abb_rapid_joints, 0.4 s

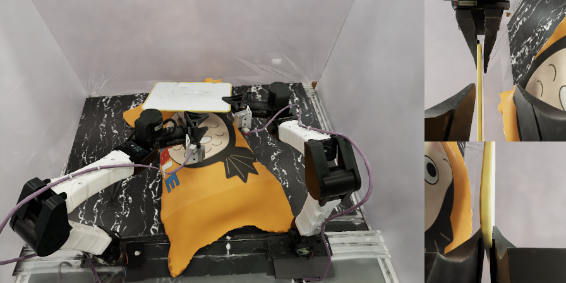R joints 9 98 61 30 -66 -79, 433 -88 261, 24 97 -6, 29 -1 96, 6. L joints -36 82 54 16 34 77, 325 -19 276, 32 -93 -16, -36 4 -93, 42. Camera -166 -36 882, 57 0 -82, -4 -100 -3
T_ROB_R: MoveAbsJ [9.2,98.3,61.3,29.9,-66.2,-79.4], vmax, fine, tool0;
T_ROB_R: g_MoveTo 5.9;
T_ROB_L: MoveAbsJ [-36.3,81.7,54.5,15.8,34.0,76.7], vmax, fine, tool0;
T_ROB_L: g_MoveTo 41.7;

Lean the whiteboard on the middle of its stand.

T_ROB_R: MoveAbsJ [9.2,97.7,61.6,33.3,-66.9,-78.6], vmax, fine, tool0;
T_ROB_R: g_MoveTo 0.0;
T_ROB_L: MoveAbsJ [-37.2,86.2,58.9,19.9,35.4,79.8], vmax, fine, tool0;
T_ROB_L: g_MoveTo 41.9;
